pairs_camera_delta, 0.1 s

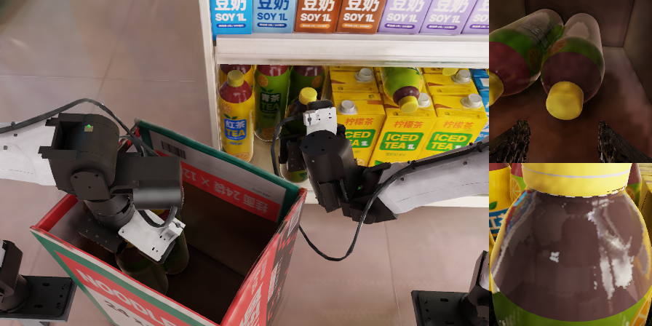R 113 -70 848, -17 -63 76, 98 -15 10, 77. L -194 108 709, -9 44 89, -47 77 -43, 46. Camera 925, 0 -60 -80

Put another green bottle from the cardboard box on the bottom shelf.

R: position x=+4 y=+18 z=-5 rotation rx=+0.1 ry=-0.6 rz=-0.8 grip=-1 | L: position x=-1 y=+3 z=+8 rotation rx=-0.2 ry=+0.1 rz=-0.2 grip=-1
